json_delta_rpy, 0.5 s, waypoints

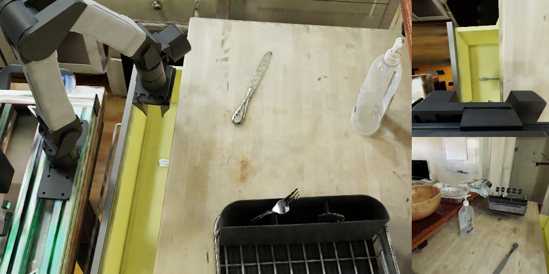R 172 161 4, 0 24 -97, 100 -5 -1, 36. Camera 357 -538 1001, -5 54 -84, 100 9 0

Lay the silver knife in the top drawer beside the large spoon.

{"arm": {"position": {"x": 131.2, "y": -20.8, "z": 49.9}, "rotation": {"roll": 3.8, "pitch": 0.1, "yaw": -9.6}, "grip": 0.70}}
